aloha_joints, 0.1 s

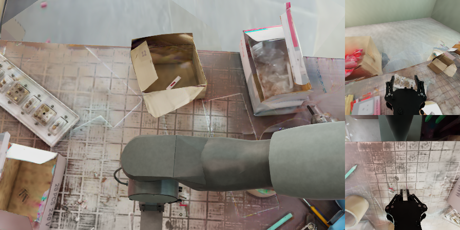R joints 100 9 -120 -102 4 -3 61, 291 19 17, 0 0 -100, 0 100 0, 12. L joints 12 64 -22 -125 -81 54 13, 471 333 212, 80 -23 -56, -26 -96 2, 70. Camera 149 -22 949, 31 3 -95, 9 -100 0
[0.212, 1.120, -0.383, -2.174, -1.410, 0.950, 0.226, 1.00, 1.738, 0.153, -2.087, -1.786, 0.071, -0.044, 1.071, 0.17]

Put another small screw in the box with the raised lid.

[0.212, 1.120, -0.383, -2.174, -1.410, 0.950, 0.226, 1.00, 1.727, 0.150, -2.096, -1.782, 0.062, -0.039, 1.063, 0.15]
